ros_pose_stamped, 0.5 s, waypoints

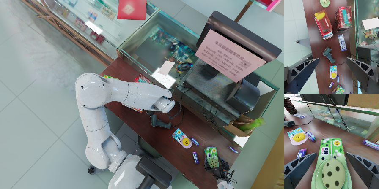R 337 -363 39, 62 49 -61, 61 -79 -1, 88. L 344 147 303, 9 7 -99, 98 -17 7, 88. Camera 111 84 1276, 24 18 -95, 60 -80 0
right_pose: {position: {x: 0.3373, y: -0.3630, z: 0.0393}, orientation: {x: -0.851, y: -0.289, z: -0.413, w: 0.149}}
right_gripper: {position: 0.0880}
left_pose: {position: {x: 0.3442, y: 0.1471, z: 0.3025}, orientation: {x: 0.762, y: 0.645, z: 0.055, w: 0.001}}
left_gripper: {position: 0.0884}

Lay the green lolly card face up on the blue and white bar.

right_pose: {position: {x: 0.3373, y: -0.3630, z: 0.0643}, orientation: {x: -0.850, y: -0.294, z: -0.413, w: 0.142}}
right_gripper: {position: 0.0898}
left_pose: {position: {x: 0.3444, y: 0.1468, z: 0.3015}, orientation: {x: 0.762, y: 0.645, z: 0.055, w: 0.002}}
left_gripper: {position: 0.0898}
